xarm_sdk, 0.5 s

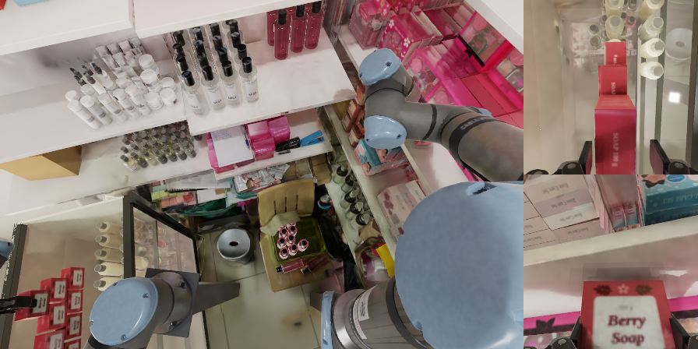R 520 -395 348, 6 -70 -71, 100 9 0, 69. L -50 698 209, 0 0 -100, 34 -94 0, 53. Camera 77 2 937, 41 8 -91, 10 -99 -5
right.set_servo_cartesian([520.4, -394.9, 348.4, -179.7, 44.8, 95.5])
right.set_gripper_position(671)
left.set_servo_cartesian([-50.3, 697.9, 208.8, 179.8, 0.0, 19.8])
left.set_gripper_position(519)

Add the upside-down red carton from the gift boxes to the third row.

right.set_servo_cartesian([499.4, -260.1, 390.9, -201.9, 23.4, 87.6])
right.set_gripper_position(278)
left.set_servo_cartesian([42.0, 620.4, 310.6, 171.0, -4.0, 8.0])
left.set_gripper_position(598)
